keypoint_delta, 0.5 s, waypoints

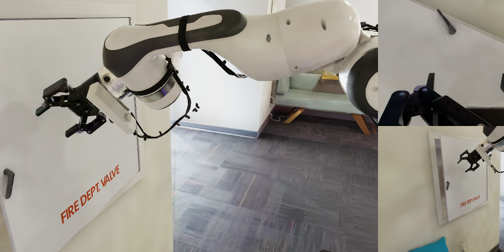R -322 241 659, -83 55 -7, -47 -77 -44, 84. Camera 706, 0 35 94, 100 0 0

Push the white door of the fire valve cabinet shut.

R511476487501504499500499489
